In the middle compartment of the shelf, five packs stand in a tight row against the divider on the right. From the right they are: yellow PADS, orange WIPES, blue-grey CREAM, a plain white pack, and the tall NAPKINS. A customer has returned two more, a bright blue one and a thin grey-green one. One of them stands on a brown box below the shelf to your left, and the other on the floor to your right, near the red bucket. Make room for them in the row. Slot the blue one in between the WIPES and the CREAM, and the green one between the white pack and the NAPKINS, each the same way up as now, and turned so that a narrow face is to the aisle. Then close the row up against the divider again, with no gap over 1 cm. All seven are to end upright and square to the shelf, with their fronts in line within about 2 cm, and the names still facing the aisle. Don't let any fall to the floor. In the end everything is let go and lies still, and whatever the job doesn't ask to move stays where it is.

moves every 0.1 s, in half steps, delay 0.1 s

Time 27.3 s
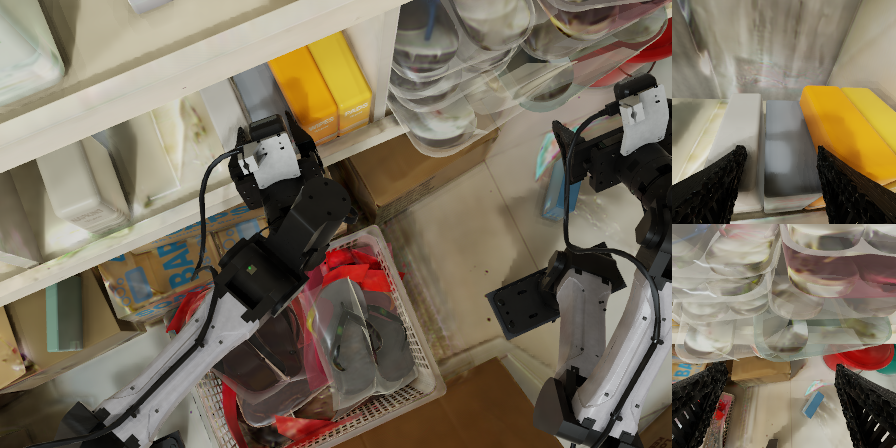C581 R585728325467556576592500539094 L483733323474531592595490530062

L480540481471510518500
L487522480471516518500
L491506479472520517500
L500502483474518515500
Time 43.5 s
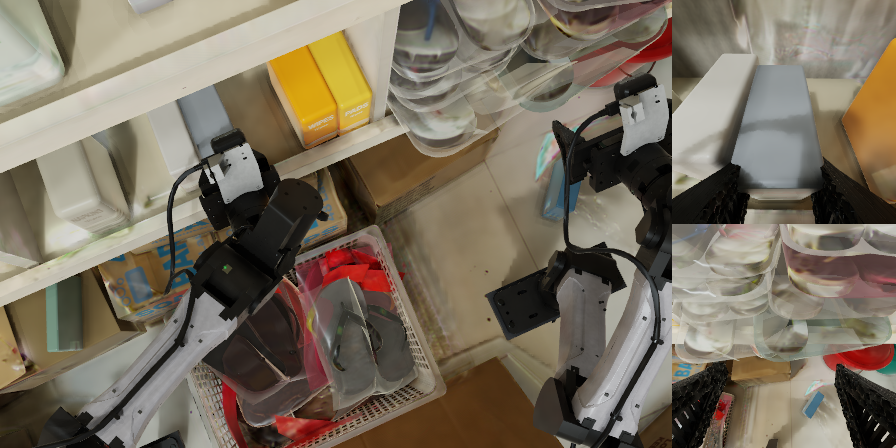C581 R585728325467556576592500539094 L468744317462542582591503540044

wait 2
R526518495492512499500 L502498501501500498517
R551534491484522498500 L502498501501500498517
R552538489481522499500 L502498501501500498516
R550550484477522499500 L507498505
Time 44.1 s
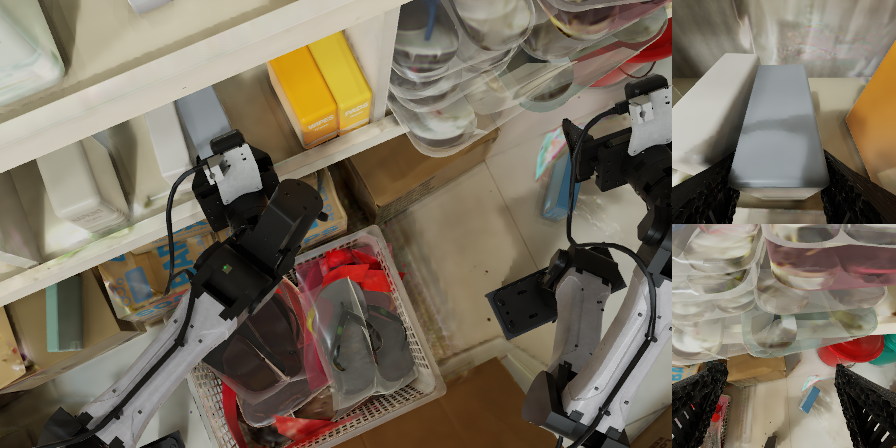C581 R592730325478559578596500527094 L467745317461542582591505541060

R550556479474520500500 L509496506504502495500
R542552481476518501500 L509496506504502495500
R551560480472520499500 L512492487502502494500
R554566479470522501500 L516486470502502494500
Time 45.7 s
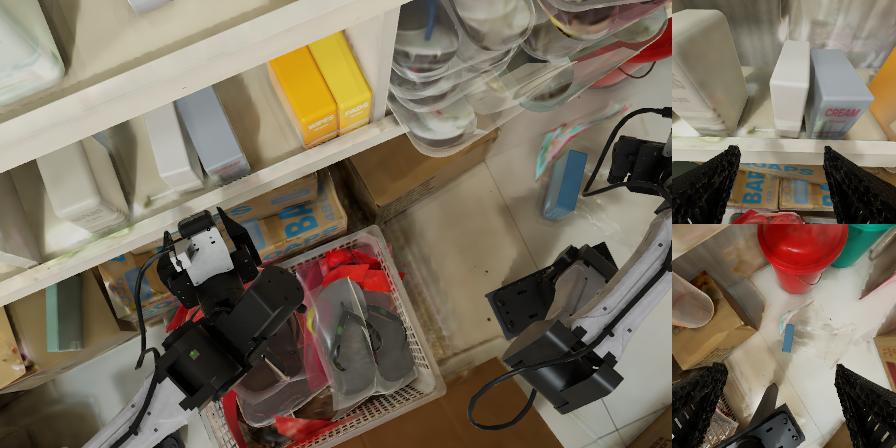C581 R618766320505587549599503484094 L457741290461542582591502542072

R520562515491512496500 L465518449500502500507
R517580516487514499500 L454524438
R517560511490514498500 L470512458
R520560515491514496500 L472510458501500498508
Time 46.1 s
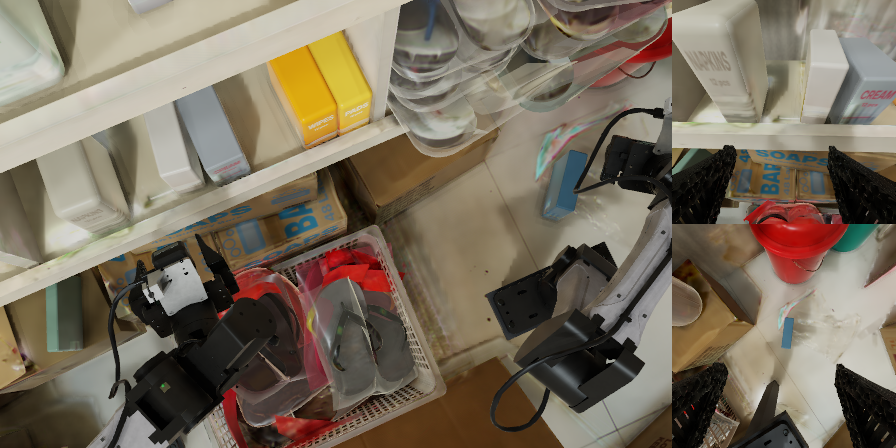C581 R618776321505590543598504480094 L449743281462541583591501541079

R518566518493514495500 L467518454499500502508
R516586519488514497500 L454530443
R516568513490514498500 L463522453
R520550515495514496500 L460520456497502503508
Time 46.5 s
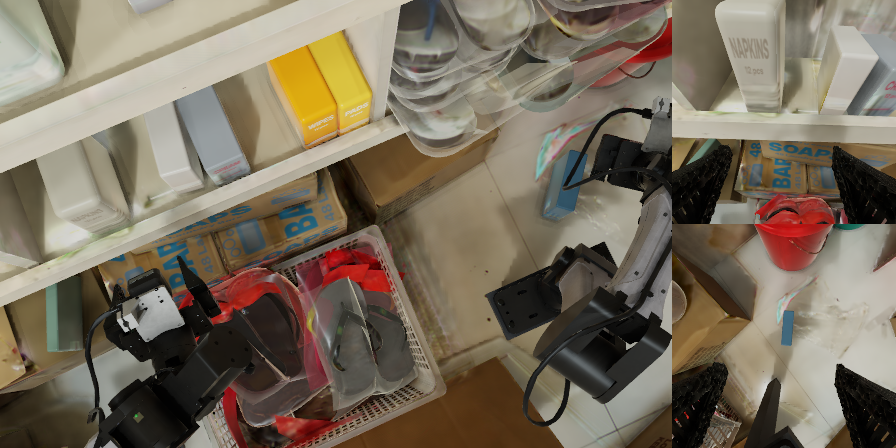C581 R619788323505593537597504477094 L442745274462541583591500542086

R520540515499512493500 L456526454497502503508
R514550512495510496500 L445538445494502504500
R511556511493510497500 L440540445490508504500
R511556511493510497500 L443544449485514505500
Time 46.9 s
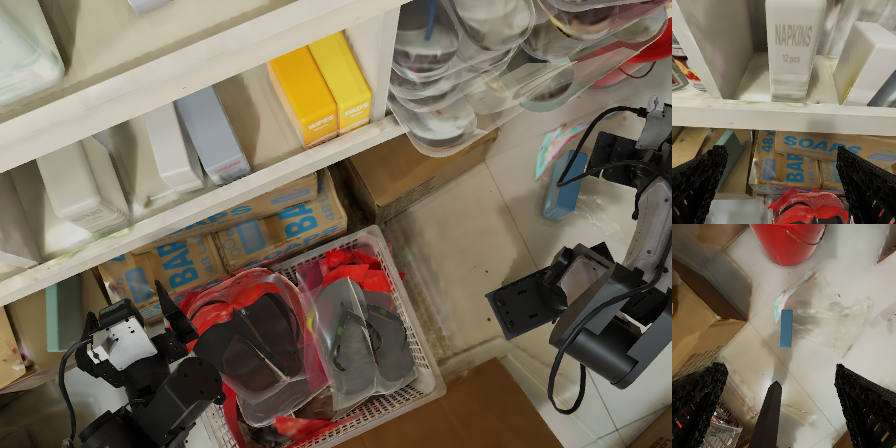C581 R620796325506594535596504473094 L432748265463540584591497542094

R511552511493510495500 L442548451481520505500
R511552509493510495500 L449556456477526504500
R511552509493510495500 L454562460474532505500
R512554507493510497500 L460566465472536506500
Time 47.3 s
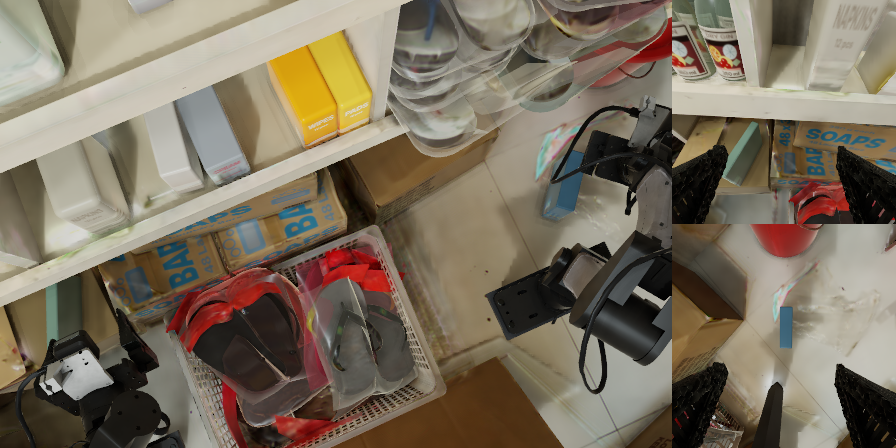C581 R620803327506595531595503470094 L417754256465543583591495541094

R511538505495508496500 L491552479474536507500
R509538504495508496500 L502552484474544505500
R507542505495508496500 L502554486476550501500
R505554504493508497500 L479558476477546497500
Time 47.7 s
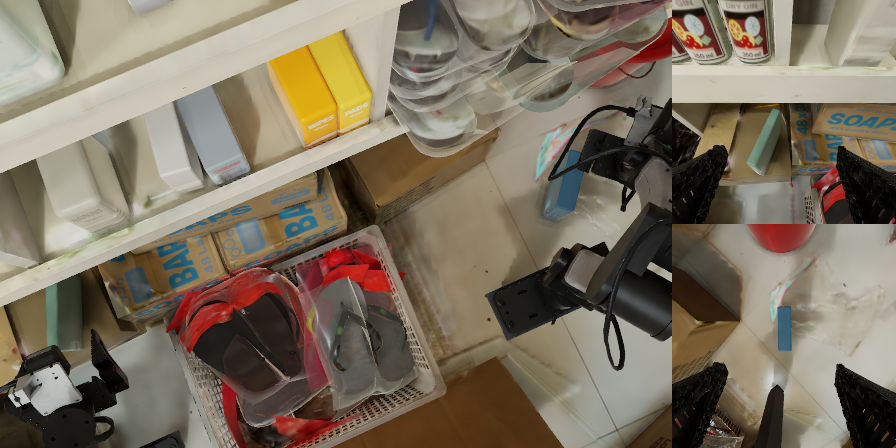C581 R621808328507595530595503468094 L408760251465550579592500540094

R503542497493508497500 L512540492484552496500
R506552502493506497500 L539536509490570494500
R506568507493504497500 L537538515495572491500
R504592506490502498500 L514546508493562491500
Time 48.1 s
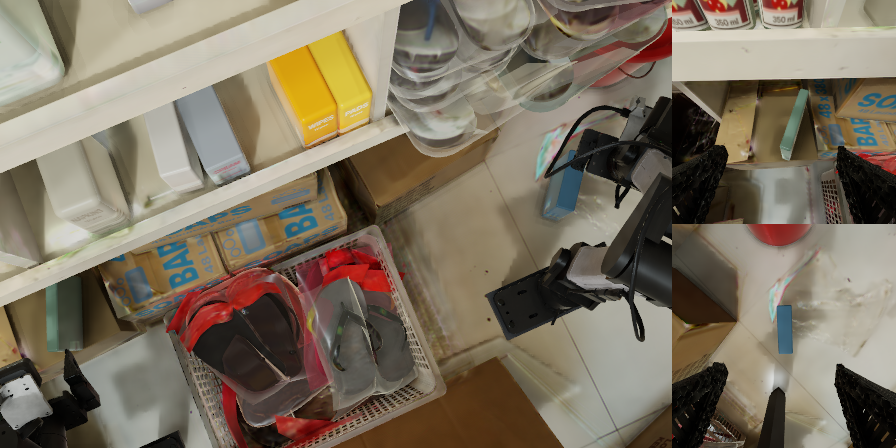C581 R621818329505597525594503467094 L399769244470560574593503536094

R501596507491498496500 L524548525499556491500
R506590513496496494500 L538540546509552495500
R508586518499496493500 L536534556515542500500
R510586519500496494500 L520508547516528502500
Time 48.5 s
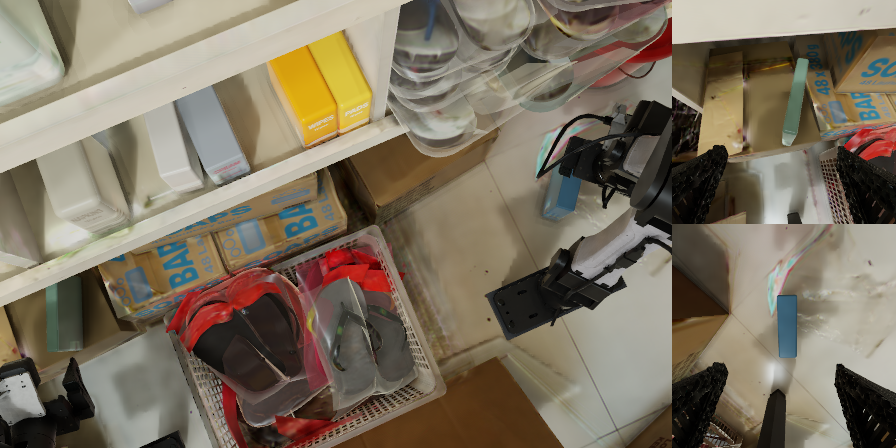C581 R619834329502598519595504469094 L401780246485565575598499520094

R510580523501496492500 L508490538516518502500
R514570529503496493500 L505478530516514502500
R514550529504496491500 L507482525513514501500
R514542525503498493500 L511486520510512497500
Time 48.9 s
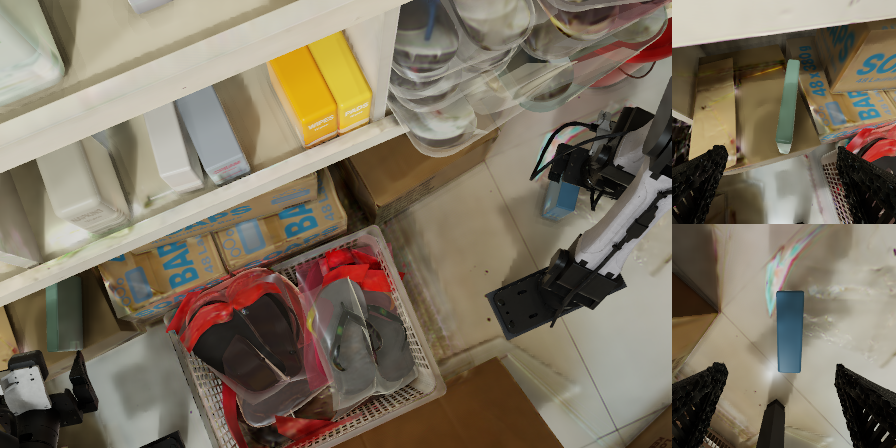C581 R619844331502598518595504471094 L400779248484562577598502518094

R511538515501498492500 L514488519510512496500
R508538507 L515490517509512495500
R506536500 L512492513508510497500
R504530500 L508496507503506497500
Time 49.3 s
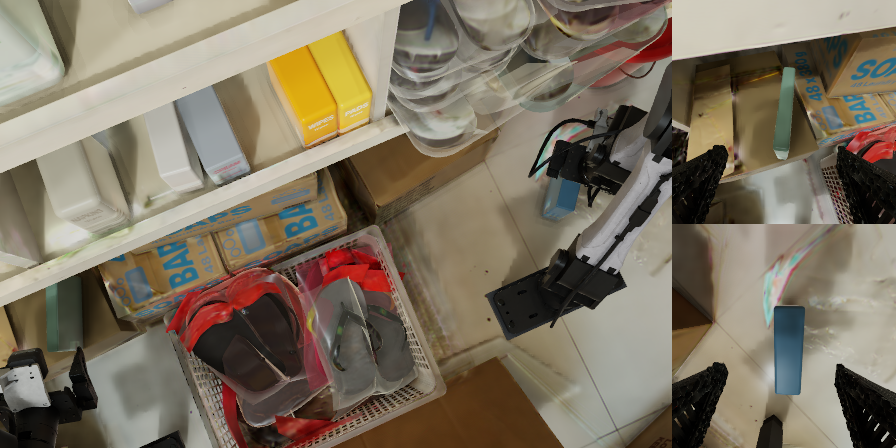C581 R620849334503598520596503472094 L401778250488560579599500514094

R504528500 L505498504
R505526498
R504526495
R503526493494502498500
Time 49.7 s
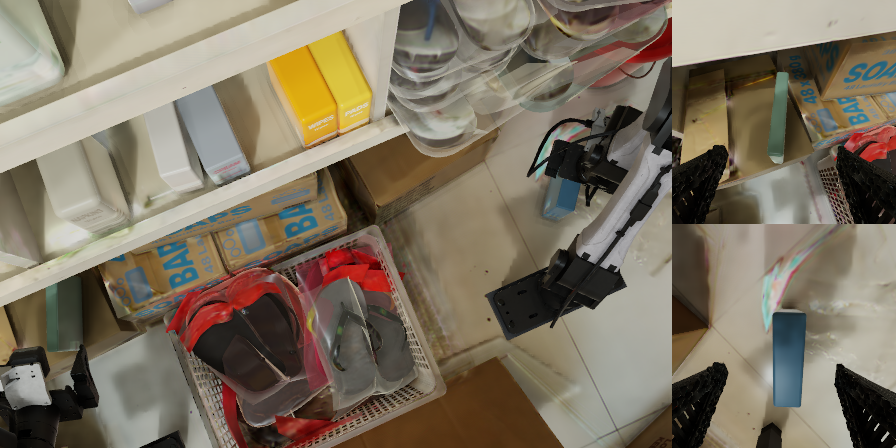C581 R621853335504598521596503472094 L402777251490559580599500512094

R502522490494502498500
R502516490494502498500
R501512487494502498500
R501512487494502498500
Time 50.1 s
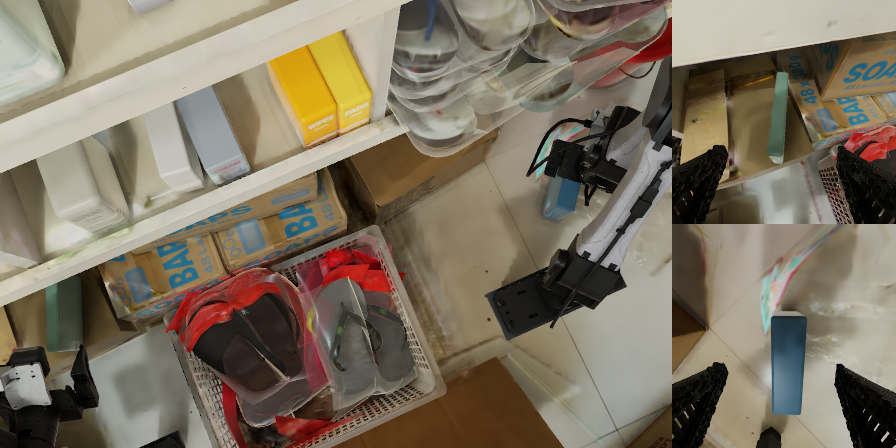C581 R621854336504598522596503472094 L402777251490559580599500512094

R501512487494502498500
R500512485493502497500
R499510487494502498500
R501506492
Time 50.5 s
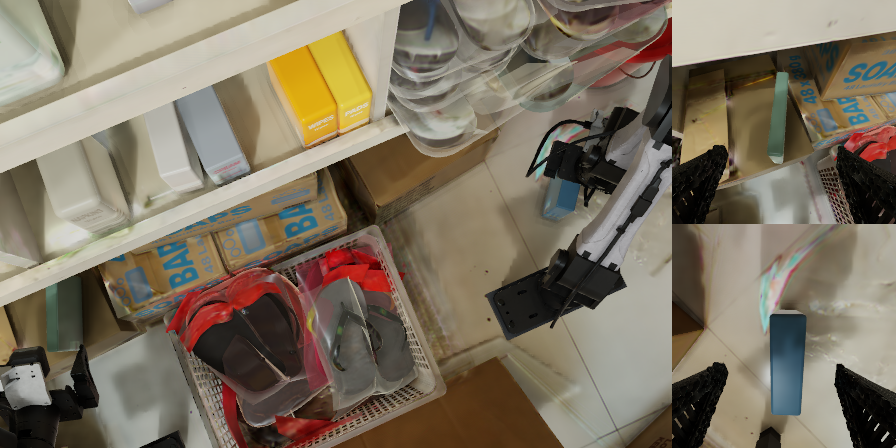C581 R621855335504598520596502472094 L402778251490559580599500512094

R500502496
hold
hold
hold
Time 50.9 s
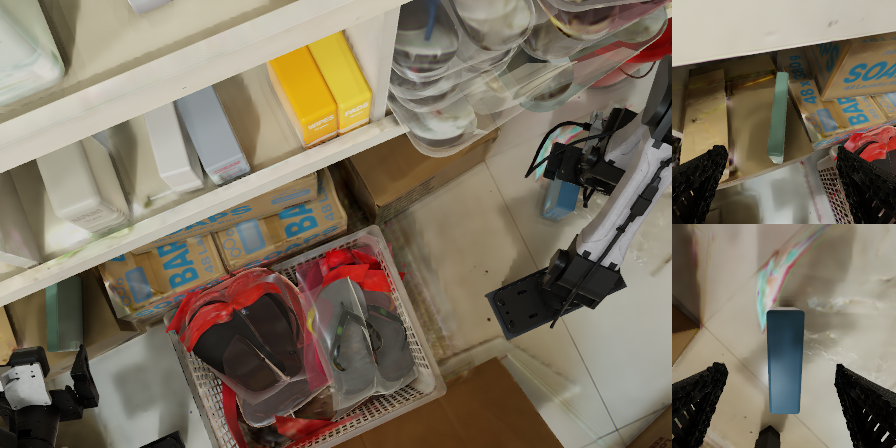C581 R621855334505598519596501471094 L402778251490559580599500512094

hold
hold
R504528510499498502500 L495520507500502500500
R511554520499496502500 L491542518500506500500
R511554522 L492540519500506500500
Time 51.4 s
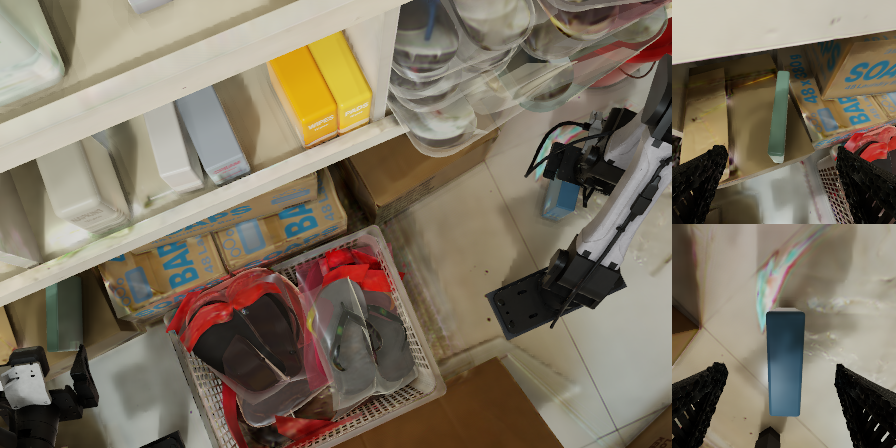C581 R621859335505598518596501471094 L402781251491561579599498512094

R512548524500494500500 L489538526505508504500
R512544529503494499500 L480530533509508510500
R513540527503494499500 L480530533511506511500
R507530516 L485526531509504510500
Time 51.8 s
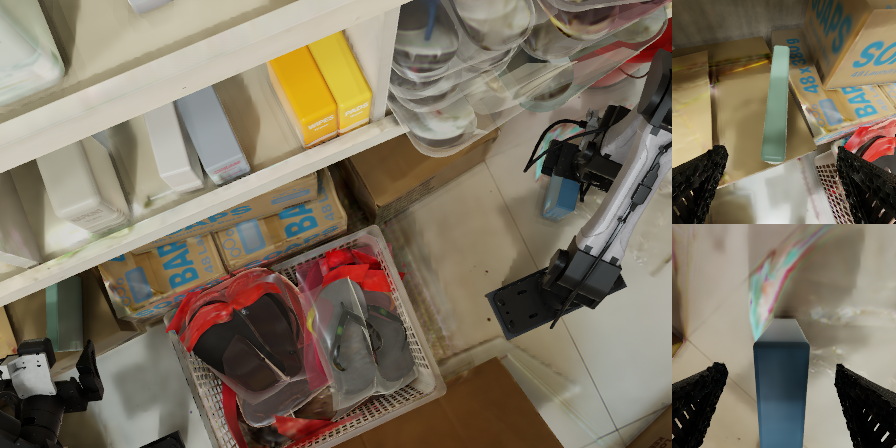C581 R623867339505598519596501471094 L402791253497564577599493509094

R502512505 L484504528513502516500
R502504505 L482492523514500514500
L482486517511498511500
L487486512507498509500
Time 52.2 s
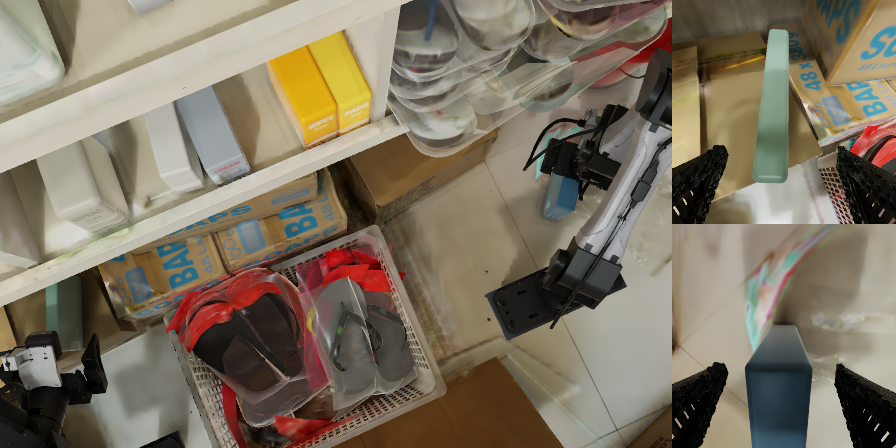C581 R624869340505598519596501471094 L401793256495561579600497508094

R500502500500496500460 L491492507506500507460
R500502500500496500460 L494492504505500504460
R500502500500496500460 L494494504505500504460
R500500500500496500460 L497496503503500503460
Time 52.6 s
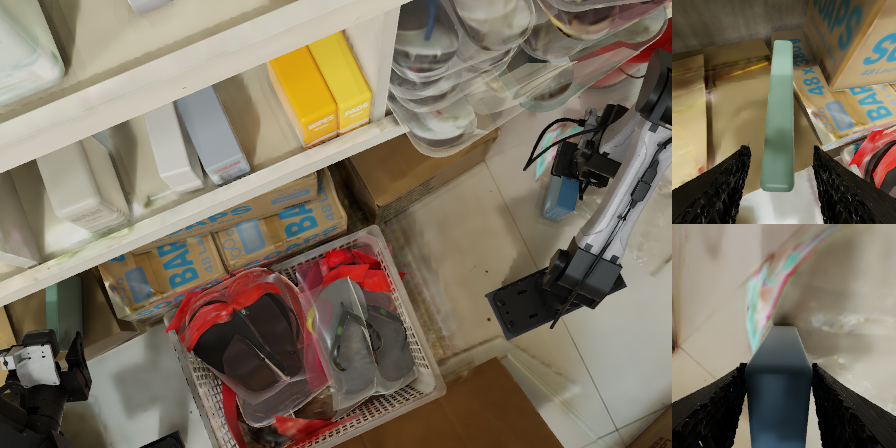C581 R624869340505598519596501473046 L400792257494560580600499508045

R500500500500498500460 L499496502501500503460
R500500500502500501468 L500498500502500501475
R500500500502500501471 L498500499500500500488
R500500500502500501471 L501502498500500500490
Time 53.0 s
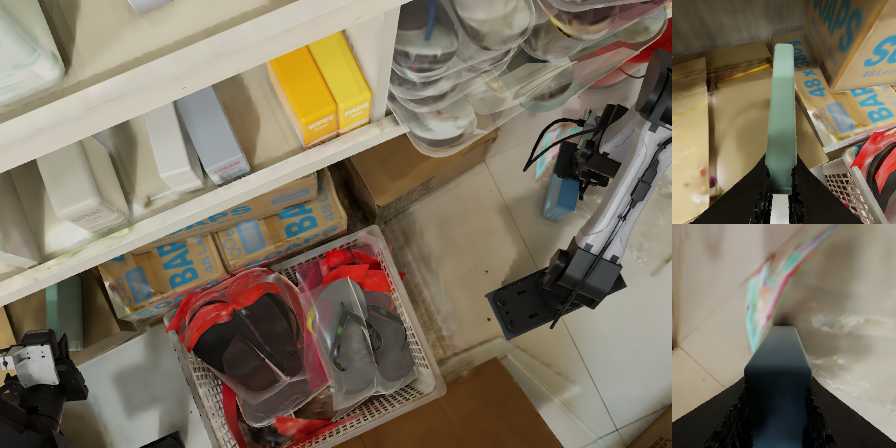C581 R624869340505598519596500473030 L400792257494560580600499508012

R500500500500500500471 L501500498500500500490
L500498500500500500490
R500472489 L507482488
R503446477 L514460476500498500490
R483428467502506501490 L525450454500488500490
R470418466503516499490 L534442443501482498490
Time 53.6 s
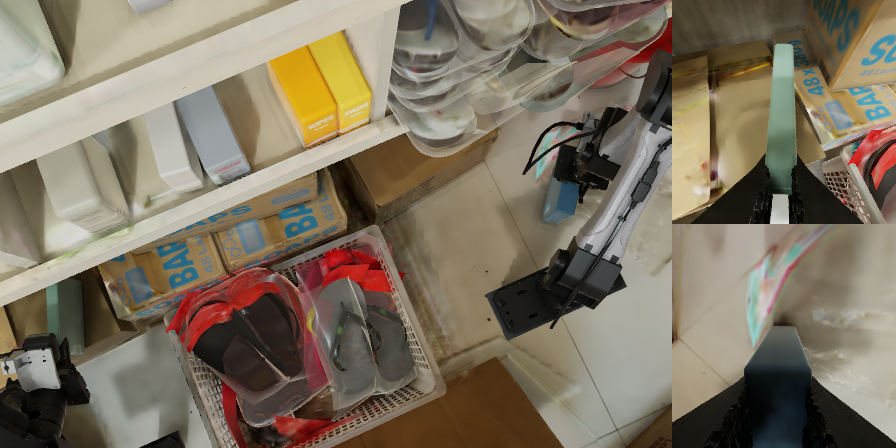C581 R622866335504599516597500474030 L401789254491558581599501510012

R468426483505520498490 L537452442496480494490
R460434488508526497490 L542460450490480487490
R454436486508530497490 L547462459487482484490
R455434484509534495490 L550450468490484487490
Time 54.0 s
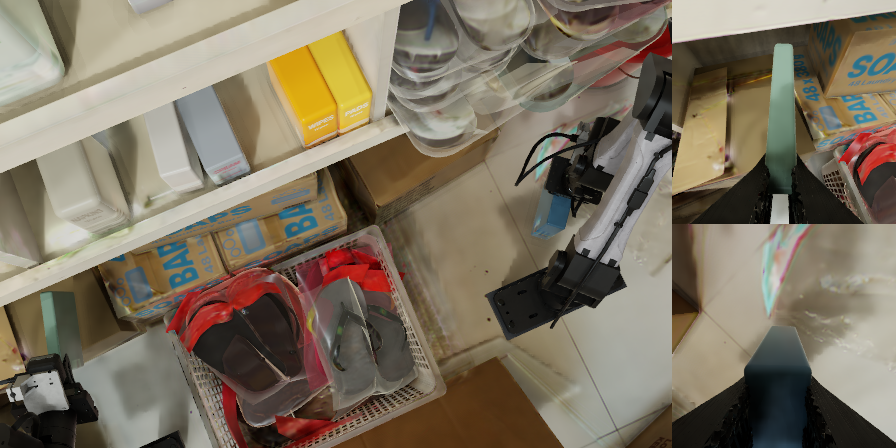C581 R612856327504599515595501468030 L409780248487558581599502514012

R442426472509540495490 L552420484494486493490
R434420465509546495490 L548396500497484497490
R425412457509526495490 L542378513501480498490
R422408453508508497490 L521370524503466499490
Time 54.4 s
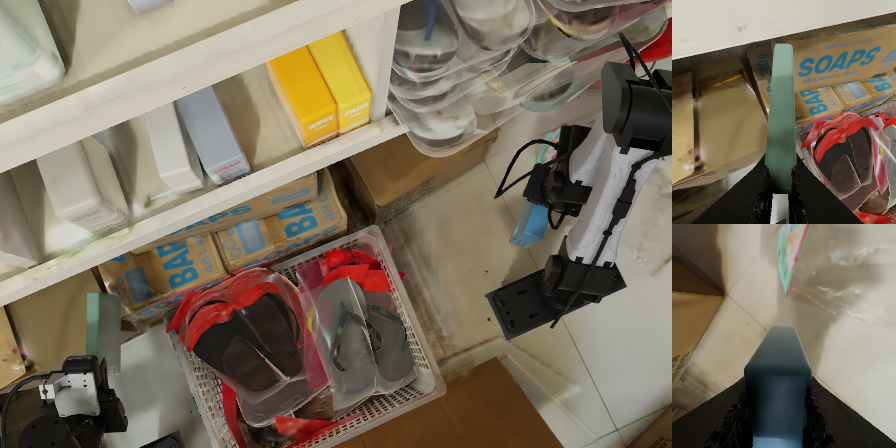C581 R600846322506598518592502461030 L426769248502562578600500498012

R421406444503492497490 L511370532508456501490
R421408429497484497490 L515368538513458501490
R422414415491480494490 L526370543515458500490
R431418405486480492490 L535374547515458500490
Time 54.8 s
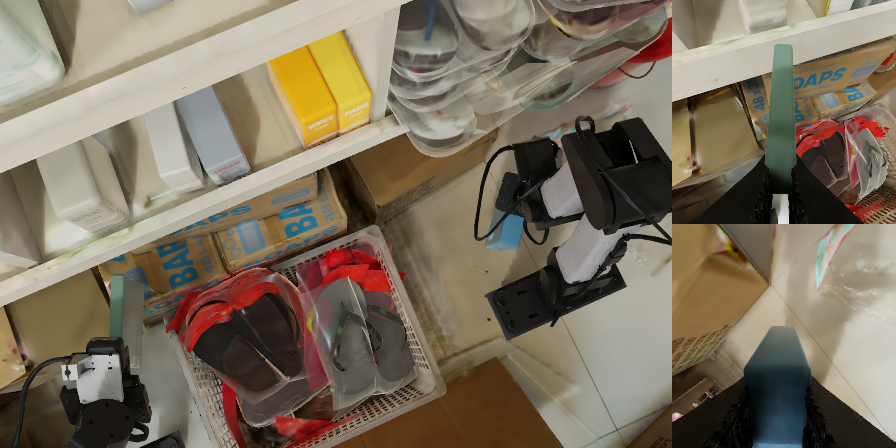C581 R579827317497596529598508483030 L437751255496565576600501505012

R444424393481482488490 L544380550514458502490
R458426390479484483490 L553386550514462502490
R460420402482484480490 L553388550514464502490
R458414416489484480490 L552390547514466503490
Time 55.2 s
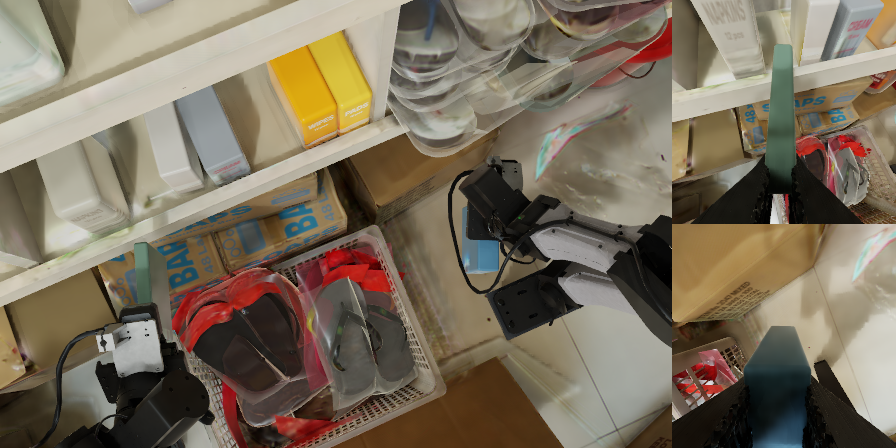C581 R566817303492597522600508504030 L451739263488565575599501515012

R475426438494492483490 L518416529514472503490
R495444459498500484490 L489446511512480507490
R512458475500506485490 L464472494509484510490
R513464484501504487490 L465474495508488512490
